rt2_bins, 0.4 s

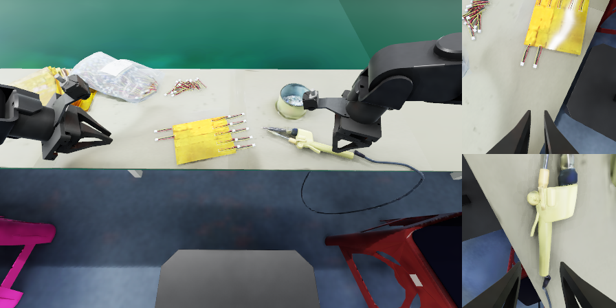R 468 -206 56, -1 1 -100, 95 -32 -1, 43. L 455 284 82, 29 -51 -81, -89 -45 -4, 15. Base. Camera 217 26 426, 50 0 -86, 1 -100 0

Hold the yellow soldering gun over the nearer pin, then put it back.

0 130 128 127 129 127 128 142 122 135 130 112 121 135 218 128 128 128
